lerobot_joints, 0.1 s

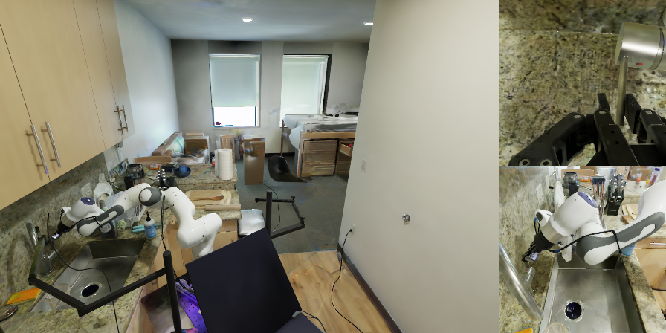R joints 8 62 46 -73 -47 163 1, 677 596 292, 39 60 -70, -84 54 0, 23. Camera -927 480 1156, 70 -62 -34, -66 -75 0
{"j1.pos": 7.7, "j2.pos": 62.0, "j3.pos": 46.0, "j4.pos": -72.6, "j5.pos": -47.2, "j6.pos": 162.6, "j7.pos": 1.2, "grip.pos": 26}

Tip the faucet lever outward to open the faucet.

{"j1.pos": 8.3, "j2.pos": 63.7, "j3.pos": 46.1, "j4.pos": -69.4, "j5.pos": -46.8, "j6.pos": 162.3, "j7.pos": 0.2, "grip.pos": 25}
